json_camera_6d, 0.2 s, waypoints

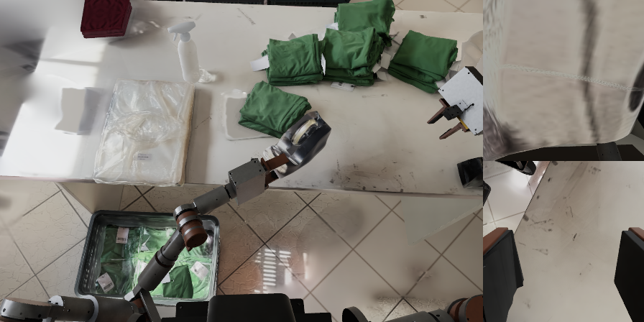R 513 -87 958, -41 55 73, -40 -82 40, 42. L 106 14 992, 89 -43 17, -3 -44 -90, 70. Camera 1033, 1 -44 -90
{"right": {"position": [0.513, -0.087, 0.958], "rotation": [-0.821, 0.128, -0.556, -0.401, -0.823, 0.402], "gripper": 0.042}, "left": {"position": [0.106, 0.014, 0.992], "rotation": [-0.459, -0.793, 0.400, -0.032, -0.436, -0.900], "gripper": 0.070}}

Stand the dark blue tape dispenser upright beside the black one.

{"right": {"position": [0.513, -0.087, 0.958], "rotation": [-0.821, 0.128, -0.556, -0.401, -0.823, 0.402], "gripper": 0.042}, "left": {"position": [0.149, 0.044, 0.988], "rotation": [-0.425, -0.812, 0.400, -0.039, -0.425, -0.904], "gripper": 0.030}}
